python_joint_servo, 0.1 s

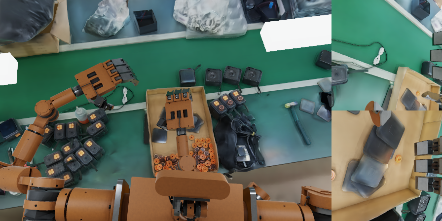R joints 112 -111 -137 -65 -89 42 74, 475 39 79, 1 -6 -100, -73 68 -5, 74, tips -130 -45 139, -175 -127 131, -154 -158 129, -129 -184 116. L joints -99 -34 -77 102 -140 -38 -88, 491 315 220, -3 10 -99, 99 -14 -4, 114, tips -133 41 141, -208 171 111, -182 200 110, -153 225 99. Camera -46 55 1355, 39 2 -92, 6 -100 1
right.servo_j([1.956, -1.939, -2.383, -1.137, -1.550, 0.736, 1.283])
right.gripper.move(0.074)
right.move_thumb(-0.130, -0.045, 0.139)
right.move_index(-0.175, -0.127, 0.131)
right.move_middle(-0.154, -0.158, 0.129)
right.move_ring(-0.129, -0.184, 0.116)
left.servo_j([-1.736, -0.602, -1.345, 1.772, -2.442, -0.667, -1.538])
left.gripper.move(0.114)
left.move_thumb(-0.133, 0.041, 0.141)
left.move_index(-0.208, 0.171, 0.111)
left.move_middle(-0.182, 0.200, 0.110)
left.move_ring(-0.153, 0.225, 0.099)

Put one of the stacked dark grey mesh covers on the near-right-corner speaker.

right.servo_j([1.956, -1.946, -2.361, -1.141, -1.531, 0.719, 1.252])
right.gripper.move(0.073)
right.move_thumb(-0.129, -0.045, 0.139)
right.move_index(-0.174, -0.127, 0.131)
right.move_middle(-0.153, -0.158, 0.129)
right.move_ring(-0.128, -0.184, 0.116)
left.move_thumb(-0.134, 0.041, 0.141)
left.move_ring(-0.154, 0.225, 0.099)
